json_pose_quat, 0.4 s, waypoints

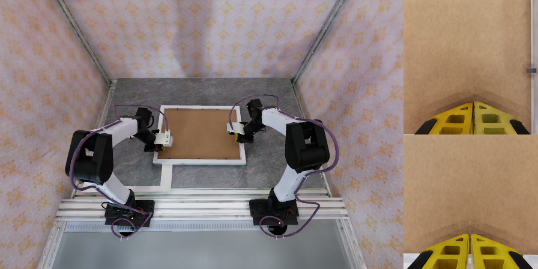R 318 -176 40, 1 42 -91, 100 -2 0, 0. L 274 190 38, -1 -42 -91, -100 3 0, 0. Camera -112 3 852, 49 0 -87, 0 -100 0
{"right": {"position": [0.318, -0.176, 0.040], "rotation": [0.150, -0.697, -0.684, -0.152], "gripper": 0.000}, "left": {"position": [0.274, 0.190, 0.038], "rotation": [0.154, 0.679, -0.701, 0.152], "gripper": 0.000}}

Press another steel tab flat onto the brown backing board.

{"right": {"position": [0.322, -0.190, 0.041], "rotation": [0.146, -0.701, -0.681, -0.156]}, "left": {"position": [0.273, 0.205, 0.039], "rotation": [0.149, 0.681, -0.702, 0.145]}}
